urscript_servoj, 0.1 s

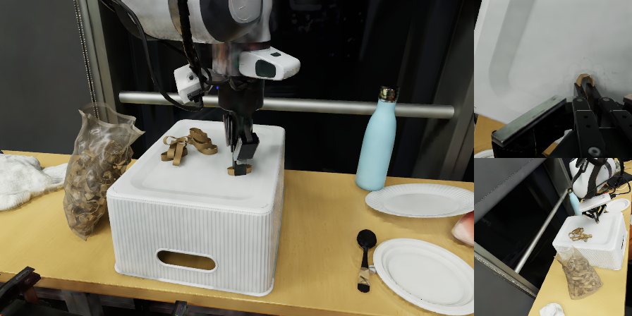R joints -5 24 -8 -117 5 141 44, 583 -126 167, 0 1 -100, 86 51 0, 8. Camera 88 -268 443, 86 25 -45, 29 -96 1
servoj([-0.0829, 0.4131, -0.1331, -2.0448, 0.0826, 2.4613, 0.7741])
rq_move(231)

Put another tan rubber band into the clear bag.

servoj([-0.0744, 0.3660, -0.1417, -2.0507, 0.0658, 2.4182, 0.7861])
rq_move(255)
